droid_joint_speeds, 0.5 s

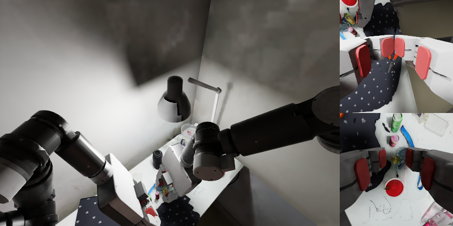R joints -10 110 136 64 106 -33 141, 316 15 37, -1 28 -96, 89 43 11, 45. L joints -112 -115 155 -125 -38 131 -37, 183 36 165, -17 -38 -91, -88 -36 31, 7. Torso joints 117. Base. Camera 77 -1 757, 69 -2 -72, -1 -100 1

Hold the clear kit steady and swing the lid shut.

[0.12, -0.01, 0.09, 0.07, 0.04, -0.08, 0.00, 0.57, 0.00, 0.00, 0.00, 0.00, 0.00, 0.00, 0.00, 0.94, 0.000, 0.000, 0.000, 0.000]
